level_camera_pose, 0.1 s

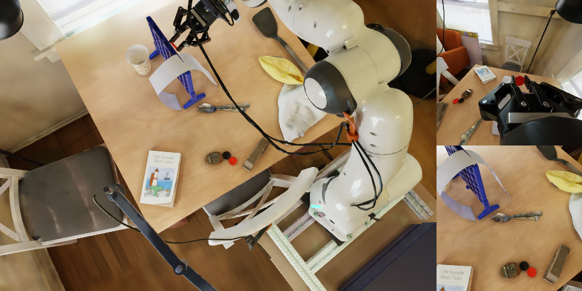R -133 906 536, -71 42 -56, -65 -9 75, 31. Camera 1236, -1 97 23, 100 1 0
R467727384429542444435491575031

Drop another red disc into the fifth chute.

R460729396424529442438495578000
